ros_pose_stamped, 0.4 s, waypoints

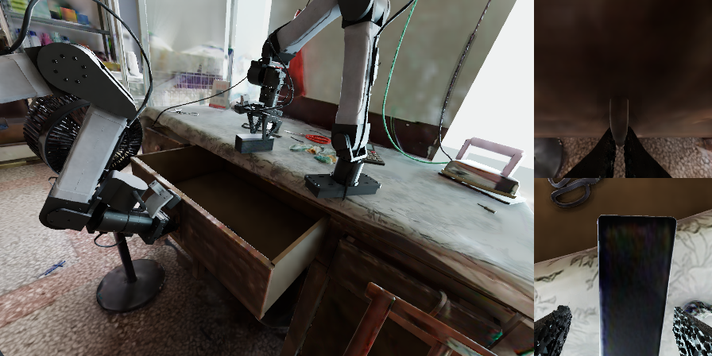R 273 -252 308, -6 15 -99, 98 21 -3, 80. L 125 13 76, 42 -71 -56, -86 -51 0, 9. Camera -391 -21 498, 82 -35 -44, -32 -94 15
right_pose: {position: {x: 0.2730, y: -0.2520, z: 0.3076}, orientation: {x: -0.625, y: -0.776, z: -0.038, w: 0.071}}
right_gripper: {position: 0.0796}
left_pose: {position: {x: 0.1250, y: 0.0133, z: 0.0755}, orientation: {x: 0.768, y: -0.438, z: 0.406, w: 0.231}}
left_gripper: {position: 0.0089}

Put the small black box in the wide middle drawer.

right_pose: {position: {x: 0.2777, y: -0.2441, z: 0.2800}, orientation: {x: -0.630, y: -0.773, z: -0.049, w: 0.065}}
right_gripper: {position: 0.0804}
left_pose: {position: {x: 0.1251, y: 0.0131, z: 0.0755}, orientation: {x: 0.767, y: -0.439, z: 0.406, w: 0.231}}
left_gripper: {position: 0.0000}
